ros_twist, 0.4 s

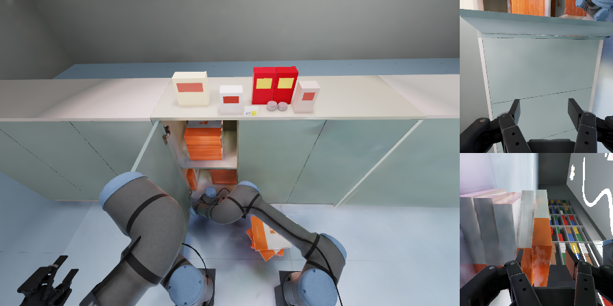R 431 -10 -327, -39 -92 -4, -1 -4 100, 57. L 27 561 271, 94 5 -34, -34 -2 -94, 65. Camera -55 53 876, 67 4 -75, 3 -100 -3

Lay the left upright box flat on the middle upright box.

right_twist: {linear: {x: 0.020, y: 0.050, z: 0.083}, angular: {x: 0.74, y: -0.24, z: 0.98}}
right_gripper: {position: 0.058}
left_twist: {linear: {x: 0.000, y: 0.000, z: 0.000}, angular: {x: 0.00, y: 0.00, z: 0.00}}
left_gripper: {position: 0.065}
